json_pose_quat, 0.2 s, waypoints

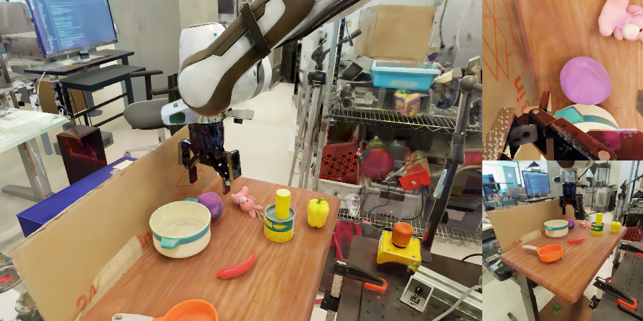R 663 -138 78, -1 0 -100, -100 10 1, 88. Camera 318 422 486, 38 -80 -46, -90 -43 0
{"arm": {"position": [0.663, -0.138, 0.078], "rotation": [0.002, 0.672, -0.741, -0.002], "gripper": 0.088}}

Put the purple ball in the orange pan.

{"arm": {"position": [0.670, -0.142, 0.044], "rotation": [0.000, 0.668, -0.744, 0.000]}}
